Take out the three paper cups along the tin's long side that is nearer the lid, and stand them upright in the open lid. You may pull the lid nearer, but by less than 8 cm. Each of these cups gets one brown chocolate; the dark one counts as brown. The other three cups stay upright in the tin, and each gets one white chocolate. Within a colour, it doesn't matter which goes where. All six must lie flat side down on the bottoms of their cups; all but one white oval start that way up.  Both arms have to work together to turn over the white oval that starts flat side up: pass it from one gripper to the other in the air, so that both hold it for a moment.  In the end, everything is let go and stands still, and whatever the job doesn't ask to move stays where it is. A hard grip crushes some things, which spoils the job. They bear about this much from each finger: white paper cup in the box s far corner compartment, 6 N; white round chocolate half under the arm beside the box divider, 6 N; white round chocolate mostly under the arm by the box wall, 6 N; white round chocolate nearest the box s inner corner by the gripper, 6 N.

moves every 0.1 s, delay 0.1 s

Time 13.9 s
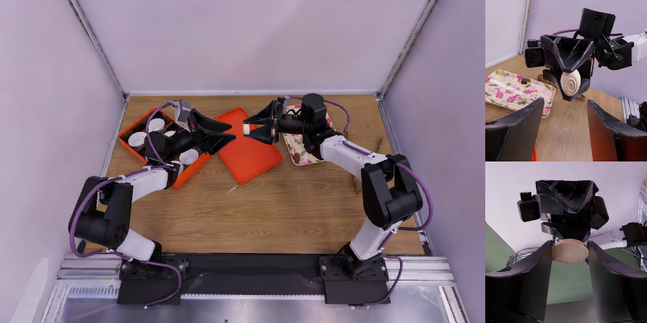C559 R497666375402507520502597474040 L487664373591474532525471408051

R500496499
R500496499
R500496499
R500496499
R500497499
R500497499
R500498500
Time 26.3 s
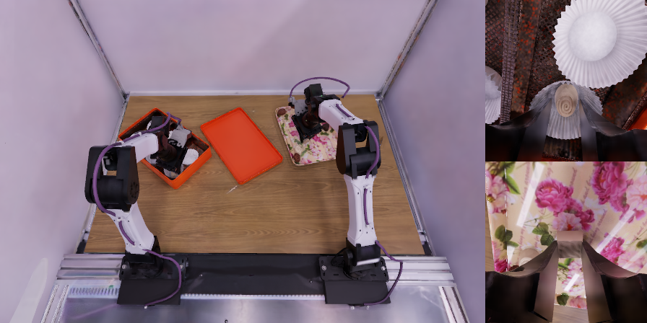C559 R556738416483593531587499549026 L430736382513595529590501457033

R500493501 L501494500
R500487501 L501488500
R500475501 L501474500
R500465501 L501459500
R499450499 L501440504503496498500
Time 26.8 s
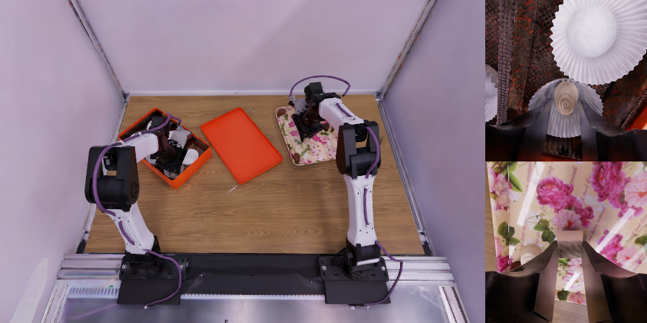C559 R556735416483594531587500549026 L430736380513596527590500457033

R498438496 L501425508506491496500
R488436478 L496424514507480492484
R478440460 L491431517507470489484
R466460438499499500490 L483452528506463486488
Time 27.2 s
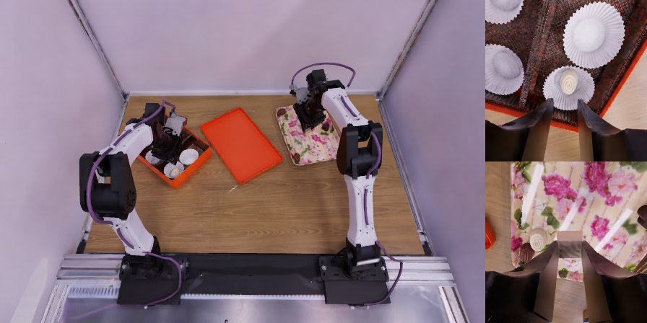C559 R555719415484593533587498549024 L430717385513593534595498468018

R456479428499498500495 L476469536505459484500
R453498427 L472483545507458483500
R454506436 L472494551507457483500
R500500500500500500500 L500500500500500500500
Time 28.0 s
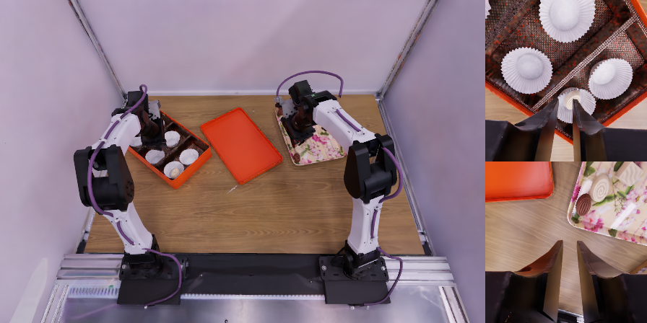C559 R541712391483594530585499552018 L422716393509592539599486509017

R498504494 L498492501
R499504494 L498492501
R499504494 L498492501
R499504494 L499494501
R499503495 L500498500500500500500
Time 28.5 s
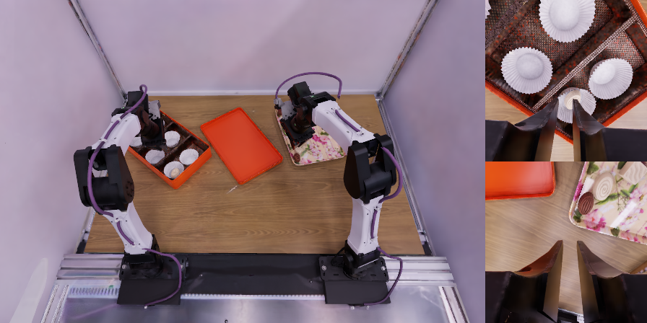C559 R540713391483594529585499553018 L422716393509592539599486509017

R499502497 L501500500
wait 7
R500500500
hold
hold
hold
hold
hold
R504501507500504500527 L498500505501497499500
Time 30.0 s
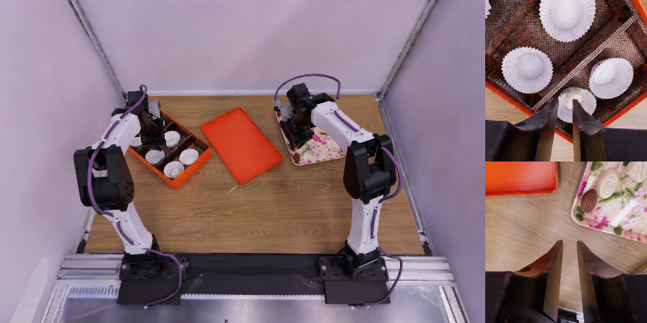C559 R540714389484595527584499554018 L422716393509592539599486509017

R508501514501508500527 L495500510502493498500
R517504532502518500520 L490499521504486495500
R524506548502527500500 L485498532507479492500
R533512563503535501500 L480499542509473490500
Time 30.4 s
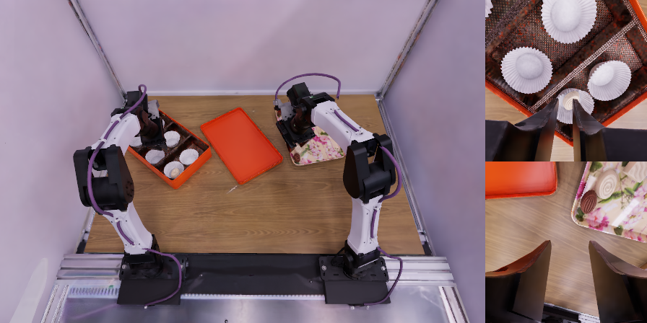C559 R541714392484595528587500550045 L421716393509591540598484515017

R539519566503540500500 L478500550510470489500
R534528551502537499500 L482503548510472490500
R525532539502533499500 L484505544510475492500
R516530524502523499500 L488508534508482495500
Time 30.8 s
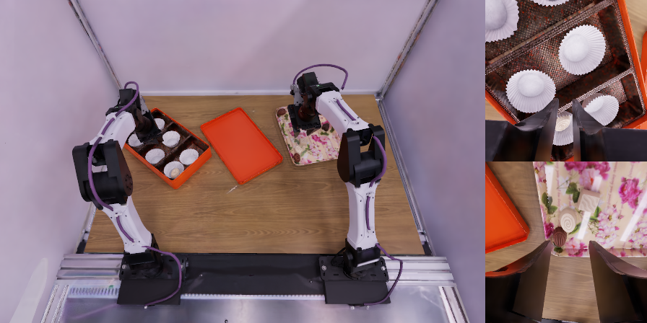C559 R550719408493594533598501520045 L416717402506588548589473538017

R510525521504515499500 L490511528506488497500
R508515519505510499500 L491510521504493499500
R509512515504508499500 L492508515503496500500
R510512511502507498500 L493506512502497500500
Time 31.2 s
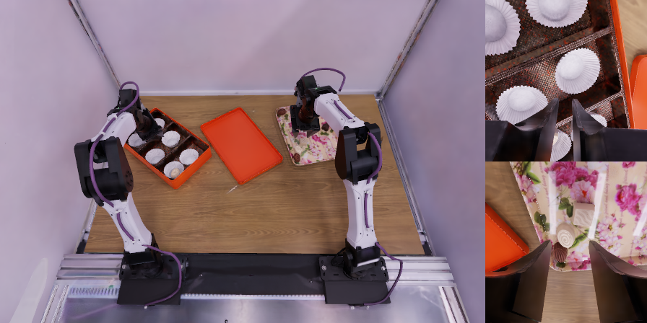C559 R550724411496594535600501509045 L415719407504585552583468546017

R510512509501506498500 L493504510502498501500
R510512508501505498500 L494505509
R510512508501505498500 L494505509
R510511507500504498500 L495505508
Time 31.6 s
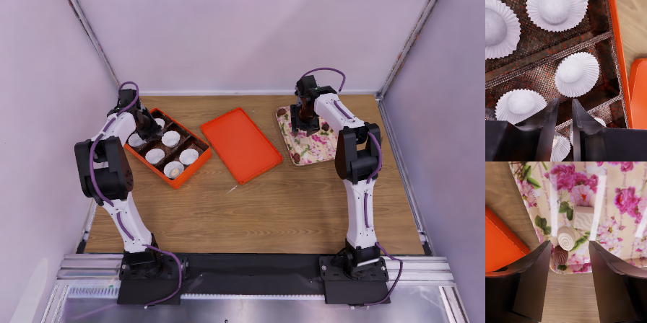C559 R551724412496593536600501507045 L415719408504585553582467546017

R507509505500503498500 L496503506
R503504503 L497498505
R500498502 L499494505
R498495502 L499494504
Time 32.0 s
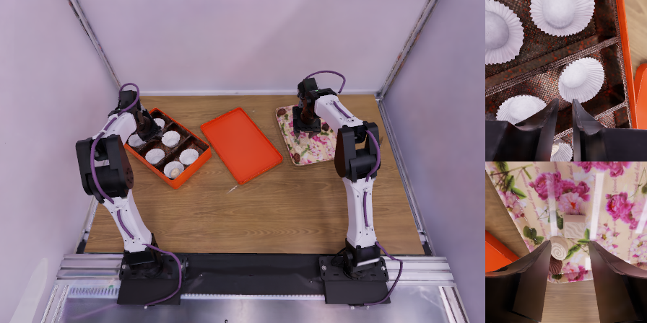C559 R553728413500594535600499503045 L414721409503585552582468547017

R498495501 L500497501
R498495500
R498495500 L501501498
R498495500 L501501498
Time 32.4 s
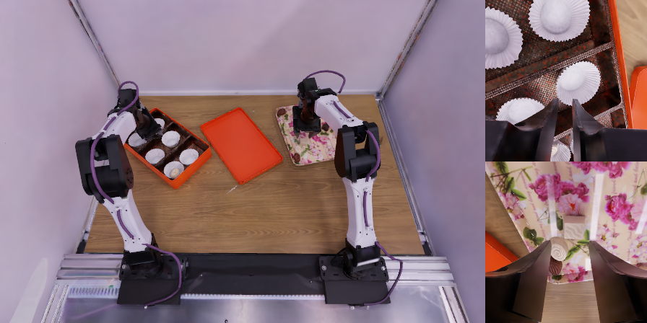C559 R553728414500594535600499503045 L413720410502584554582468547017

R498495500 L501501498
R498495500 L501501498
R498496500 L501501498
R498496500 L501501498
R498496500
R499496500
R499496501
R500496501
R500496501
R500496501
R499496501 L500503499499503500500
R499496500 L500506499499507500500
R499496501 L499513500499509500500
R500497500 L498520501499511500500
L499528502499509500500
L501533503499508500500
L504532502500506499500
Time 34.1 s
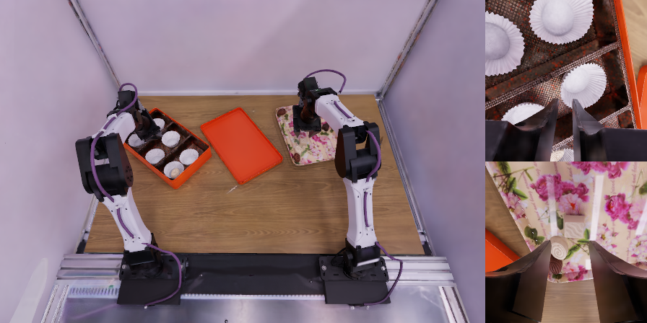C559 R553727414500593536600499503045 L412724411505585553585469543017

L505529501500505499500
L506524501500504499500
L505520503501504500500
L505515502501504500500
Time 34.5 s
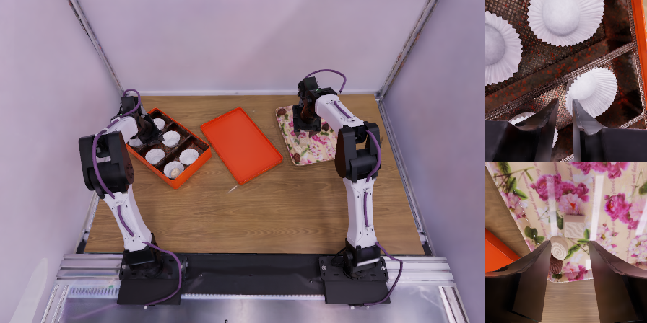C559 R553727414500593536600499503045 L412730411505585553585468542017

L504513500500504500500
L503511499499504499500
L503510499499504499500
L504511498499504499500
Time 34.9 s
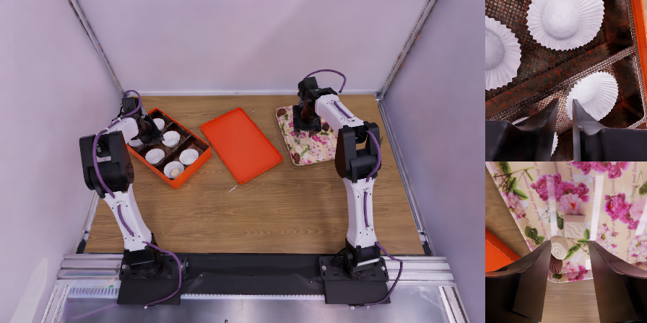C559 R553727414500593536600499503045 L412731412505584554585468542017

L505510498499504500500
L504509498499503500500
L502507498
L501504499
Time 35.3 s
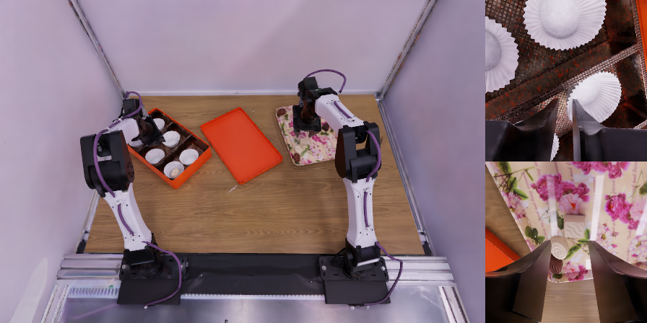C559 R553727414500593536600499503045 L413733411507585553586468540017

hold
hold
hold
hold
L500500500500500500488
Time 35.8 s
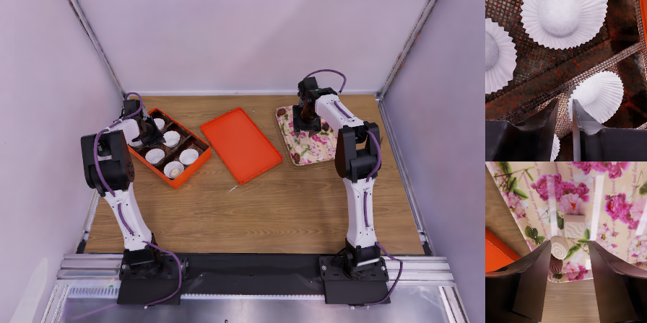C559 R553727414500593536600499503045 L413733411507585553586468539017

L500500500500500500488
L500500500500500500493
hold
hold
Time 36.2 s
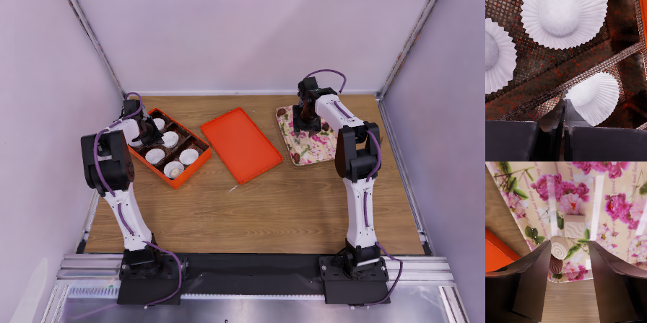C559 R553727414500593536600499503045 L413733411507585553586468539002

hold
L500494500
L500488500
L500475499
L500462499
L500441499
L500421502
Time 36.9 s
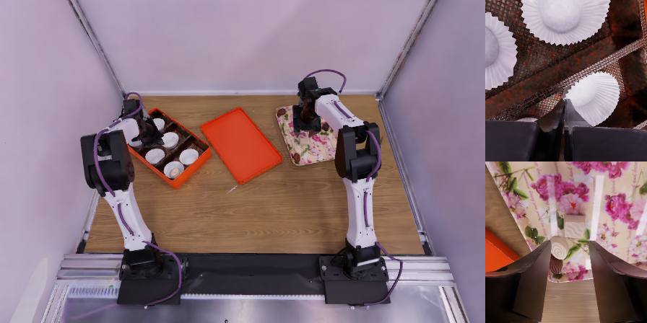C559 R553727414499593536600499503045 L413733410508586550586469540002

L509405501504499501500
L520401497504499501500
L546428486
L567456479
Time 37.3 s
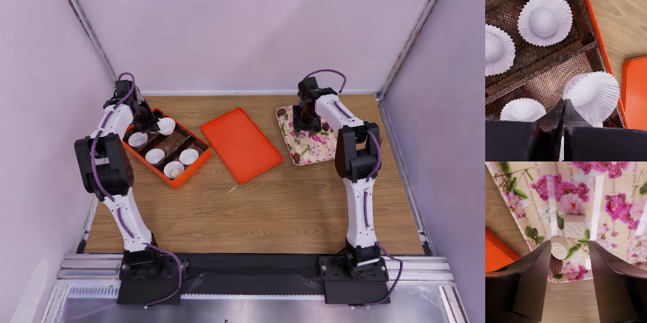C559 R553727414499593536600499503045 L417708413508583555587468537002

L579481474497497499500
L580495473497495499500
L575500475497493499500
L571497479500491500500
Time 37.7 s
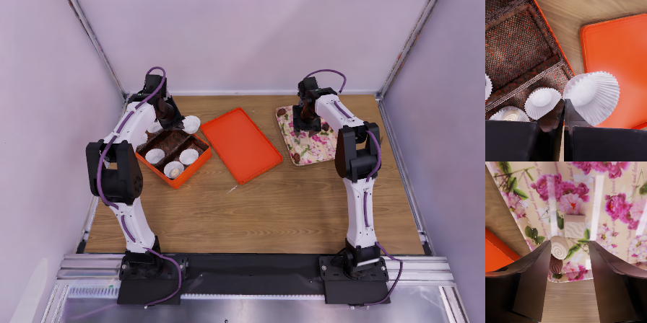C559 R553727414499593536600499503045 L442707407512585551589468533002

L570492484502490500500
L571491486504490500500
L571492488504490500500
L571494490504489500500
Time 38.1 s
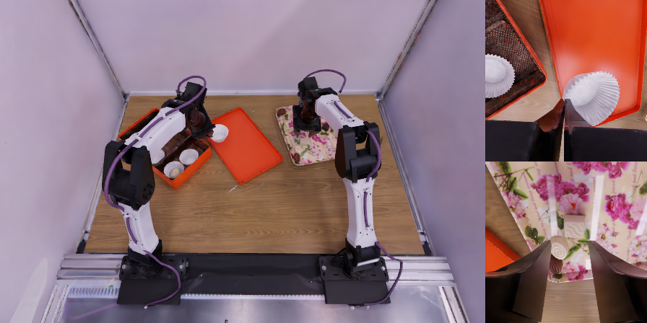C559 R553727414500593536600499503045 L467709399512586549589469533002

L572496493503489500500
L573496494503489500500
L565501494503489500500
L557508494503490500500
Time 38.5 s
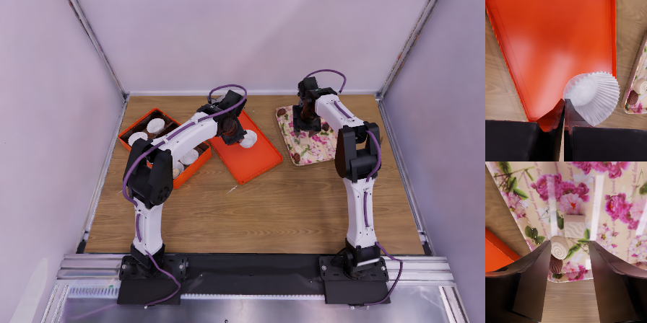C559 R553727414500593536600499503045 L493711395512586550589468533002

L534519497502490501500
L518526502502490501500
L504521507503491501500
L500516509505493500500
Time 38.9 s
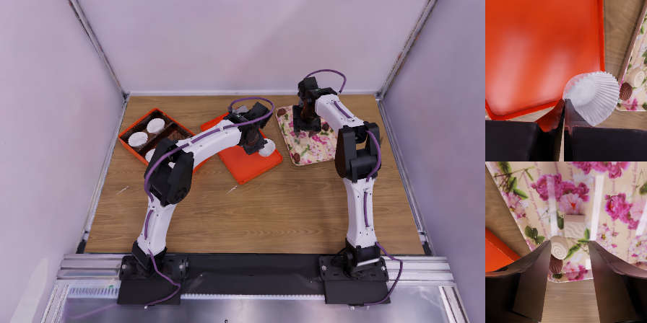C559 R553727414500593536600499503045 L507719391510587549588469536002

L497510508504494500500
L496505508504494501500
L497499508504494501500
L496497507503495501500
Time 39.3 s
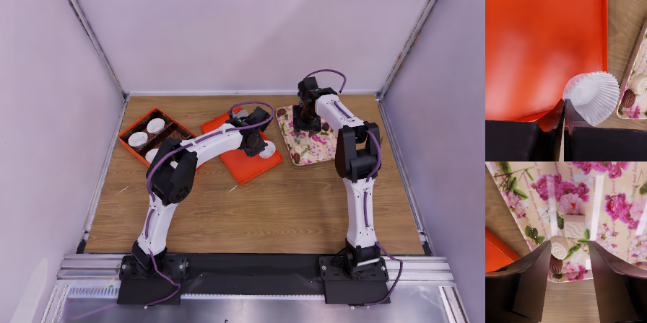C559 R553727414500593536600499503045 L507723391510586550587468537002

L495498506503495501500
L495498505502495501500
L496498504502496501500
L496499503501497501500
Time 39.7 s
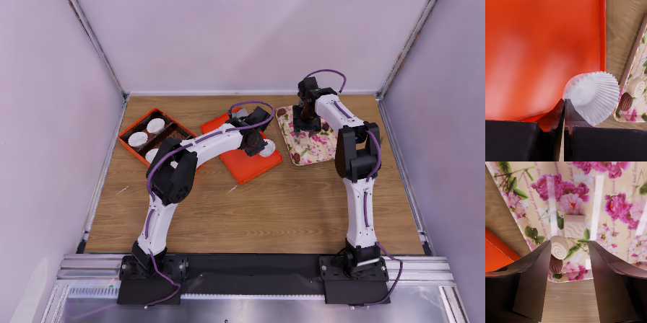C559 R553727414500593536600499503045 L507723392509585552586467539002

L497499502
hold
hold
hold
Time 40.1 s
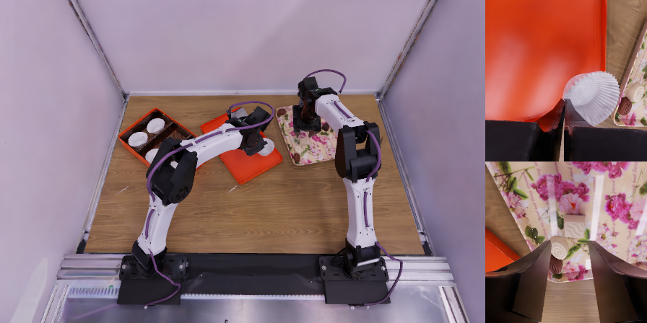C559 R553727414499593536600499503045 L506722393507584553586467540002

hold
R502506500500501500500 L501506499
R505511499500502500500 L502513499
R505517499 L502520500
R504520502501503501500 L503525501
R503517507503503501500 L502526501
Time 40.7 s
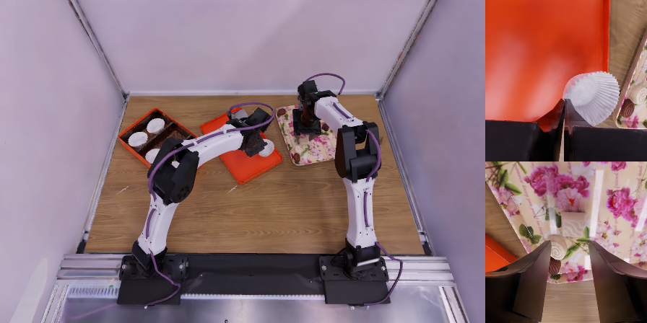C559 R554731411500594533600499503045 L506725393507585553586468540002

R502517510504503501500 L502523501
R502515509503502501500 L502517501
R502515509503502501500 L502513501
R502513507502502501500 L502508501
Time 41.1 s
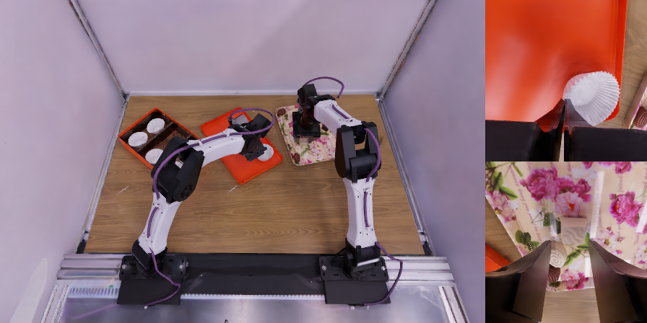C559 R554734412500594535600499503045 L506732393506585552586469541002

R503512506 L502506501
R503511505 L501504501
R503510505 L501504500
R503510504 L500504500
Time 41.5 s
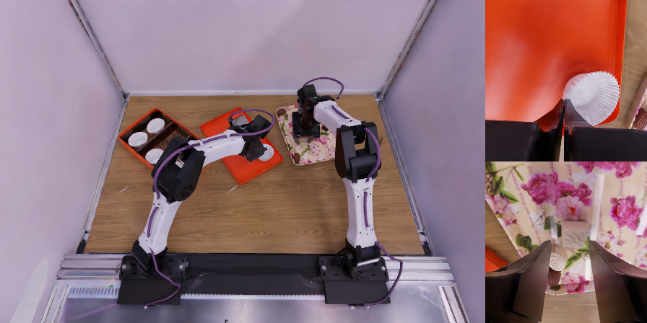C559 R554734412500593536600499503045 L506732393506585553586468540002

R503510504 L500504500
R503510503 L500504499
R503510502 L500503499
R502509500
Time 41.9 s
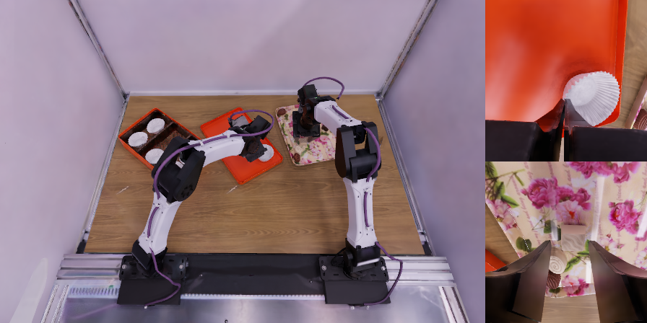C559 R554735414499593537600499503045 L506733393507585553586468540002

R501507499
R499502499
hold
hold
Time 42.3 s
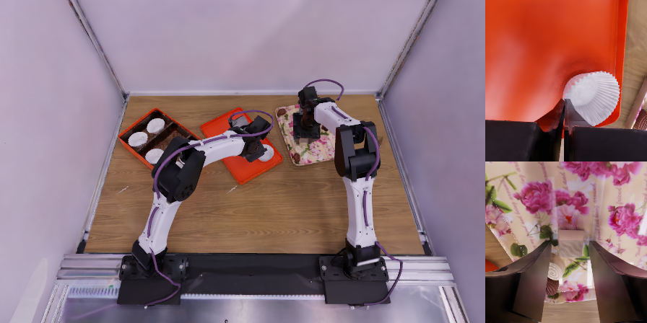C559 R554737413500593536600500502045 L506733393507584553586468540002

hold
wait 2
R500499500500500500473 L500500499500500500516
R500499500500500500473 L500501499500500500516
R500499500500500500480 L500501500500500500512
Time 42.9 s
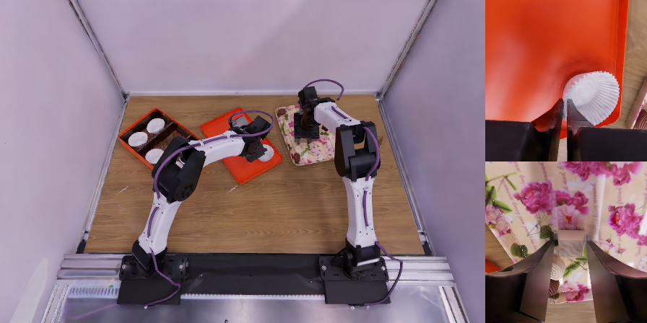C559 R554737413500593536600500501032 L506734393507585553586468540011

R500499500500500500493
R500499500500500500493 L501498501
R500499500500500500493
R500493500 L500492500
R500487500 L500486500
R500473500 L498473499
R500458500 L496459498
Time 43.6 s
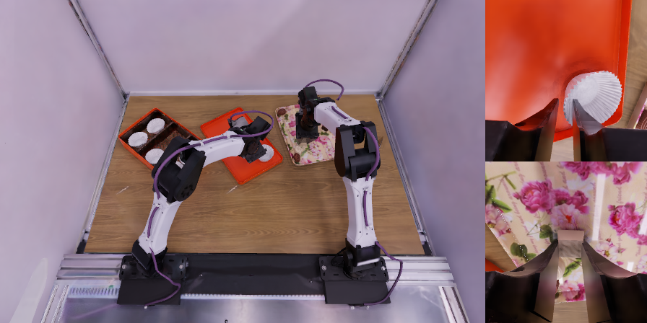C559 R555737413500594535600499501026 L506734393506585552586469541017

R497438498 L487440501
R495425493 L481420505503501498500
R482431469 L460422514505504497500
R468439447 L439434522506506498500
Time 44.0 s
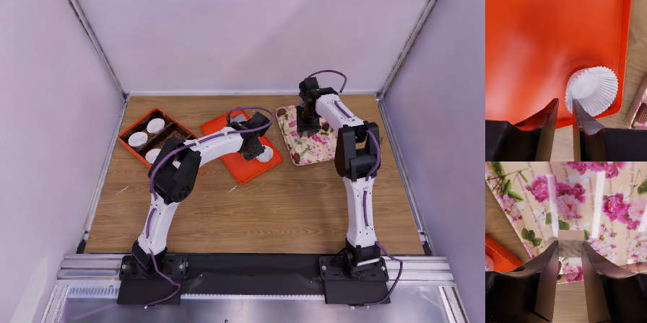C559 R554726414500594535600500501026 L503726392505586551586471541017

R457459428 L421458526505508500500
R448477420501498499490 L415482523503510503500
R449492423 L421493522503513503500
R454499431503501499504 L428491523505515501500
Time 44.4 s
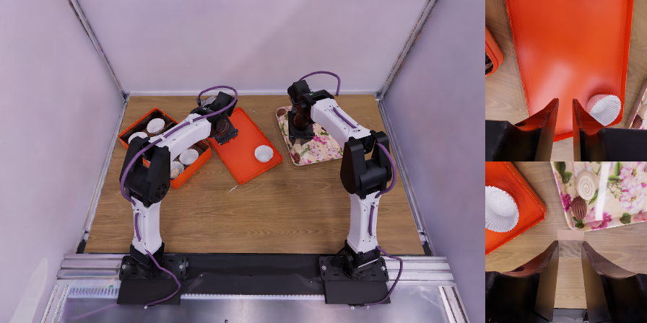C559 R541715392498595532600500504026 L478716401505585553586469542017

R458503441505503500500 L431485526507516500500
R460505446506504500500 L430479529509516499500
R470514463507504501490 L430477530510517500500
R479523477506505501490 L430479529509517500500
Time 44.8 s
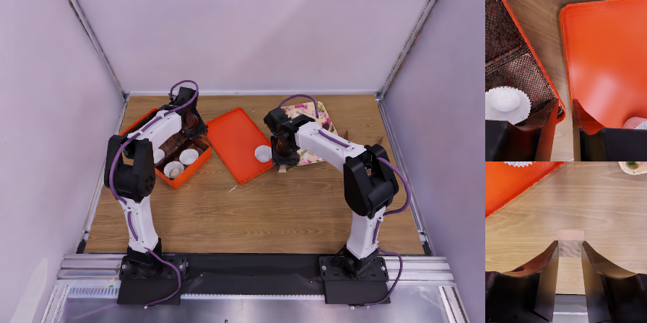C559 R527719370498595530600499507026 L452718409507585552588470537017

R491523493506505501504 L431480530509517500500
R497519503507505500500 L432480534510517501500
R497509508507503500500 L431484536509517501500
R498504508506502500490 L431488532507517501500
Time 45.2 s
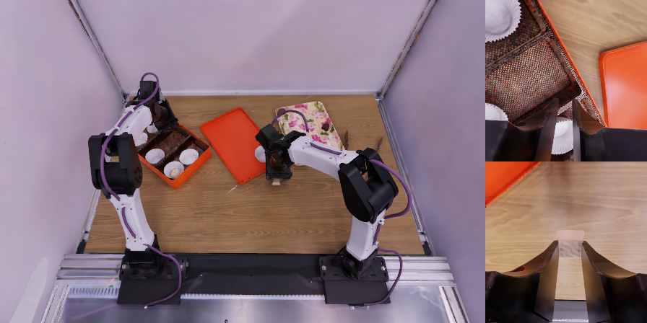C559 R524727364498595531600500504026 L427716417510582557590469530017

R500501506504501499490 L434490528506517501500
R501502503503500498504 L438491525505516501500
R503502502502500498500 L451496519504515500500
R503502501502500497500 L463501515503514500500
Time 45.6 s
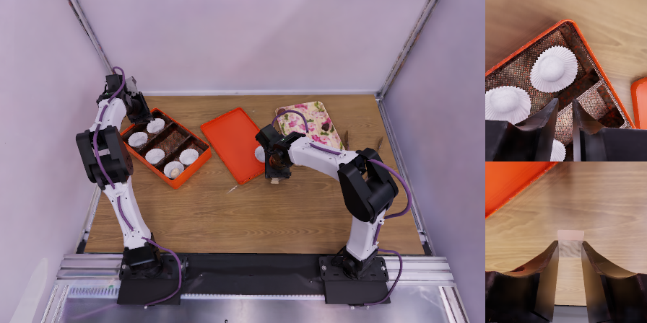C559 R523727366497594534600502503026 L399716429513579560593469521017

R503502501502500498490 L482506507502513499500
R502501500 L494508503502511499500
R501501499501500499504 L503501502503509499500
L506494503504507499500
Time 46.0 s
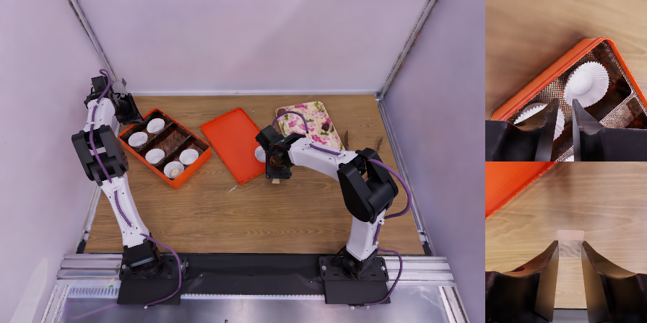C559 R524728366499594535600500503026 L392721430515580558594469518017

R499498500 L506492503504506499500
R499498500500500500490 L505492503504505499500
L505492503503505499500
R499499500500500500504 L505492503503505499500
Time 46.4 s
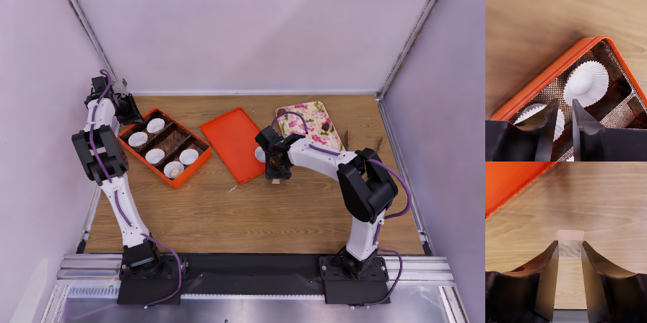C559 R524728366499593536600499503026 L393722430516580558594469516017

L504492503503505499500
L503493503503503499500
R500499500500500500490 L501494503
L500494502
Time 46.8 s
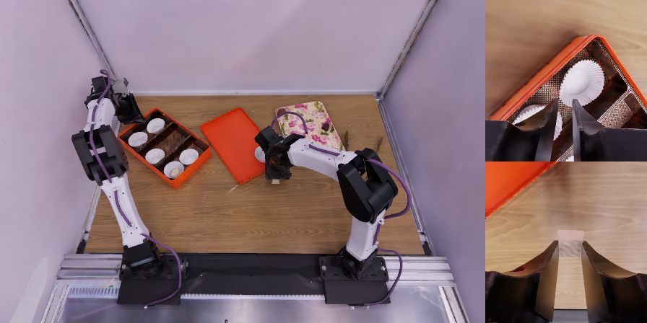C559 R523728366499593536600499503026 L394721430520578559594467512017

R500499500500500500504 L499495502
L499495502
L498495502
R500499500500500500490 L498495502
